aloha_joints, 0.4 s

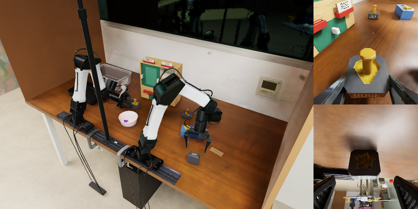R joints -37 108 71 -73 23 -45, 166 -453 80, -48 -12 -87, 23 -97 1, 90. L joints -1 111 27 44 54 35, 326 100 46, 42 -83 -37, -89 -46 2, 60. Camera -598 -742 901, 67 47 -57, 57 -82 -1
[-0.020, 1.935, 0.469, 0.760, 0.946, 0.603, 0.65, -0.637, 1.877, 1.233, -1.280, 0.398, -0.785, 0.98]

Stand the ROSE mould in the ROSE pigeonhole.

[-0.255, 1.661, 0.346, 0.954, 0.554, 0.216, 0.21, -0.637, 1.877, 1.233, -1.280, 0.398, -0.785, 0.98]
